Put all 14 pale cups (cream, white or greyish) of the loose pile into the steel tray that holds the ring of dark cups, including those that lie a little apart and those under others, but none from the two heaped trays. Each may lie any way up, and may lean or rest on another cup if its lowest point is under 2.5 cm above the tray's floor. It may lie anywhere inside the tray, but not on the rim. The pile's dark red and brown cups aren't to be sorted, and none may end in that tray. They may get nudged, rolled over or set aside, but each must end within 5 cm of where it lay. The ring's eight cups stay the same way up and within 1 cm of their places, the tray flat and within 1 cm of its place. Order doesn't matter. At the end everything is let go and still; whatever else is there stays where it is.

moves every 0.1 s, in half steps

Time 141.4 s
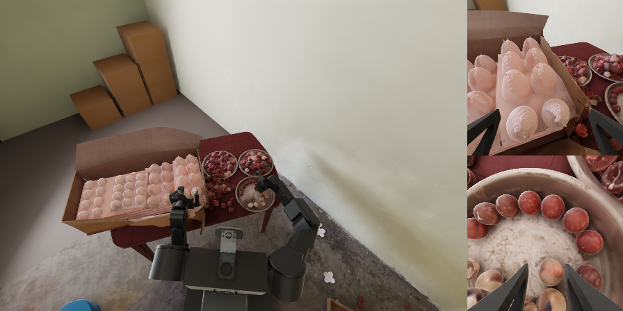C551 R542793420464590524576514563041e596734341 L440730381504536593600500495099e422780297

hold
hold
R504464506
R509430509
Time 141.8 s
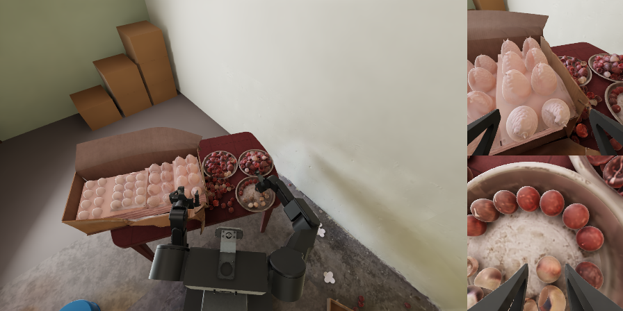C551 R542793419465591522577515563041e596734341 L440730381504536593600500495099e422780297

R483430511500516506500
R457434515501530508500
R434458499495528510500
R415478490493526515500
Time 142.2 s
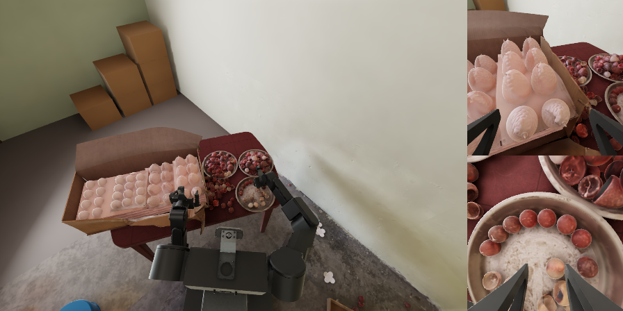C551 R538784422469591527589518541041e594735342 L440730381504536593600500495099e422780297

R407490485491524515500
R417494484491526513500
R425488489493528513500
R425484489493528513500
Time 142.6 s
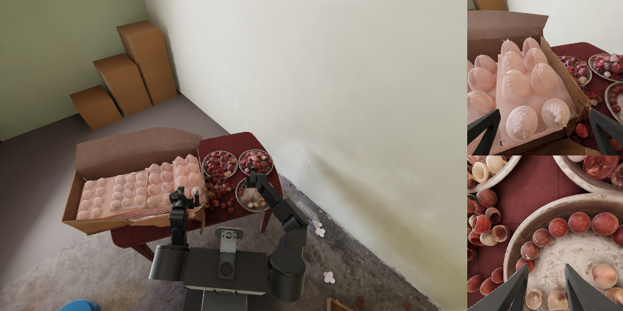C551 R524784421469591528595528516041e584742345 L440730381504536593600500495099e422780297

R425488489491528513500
R423488489491528513500
R425488491491530511500
R425488491493530511500
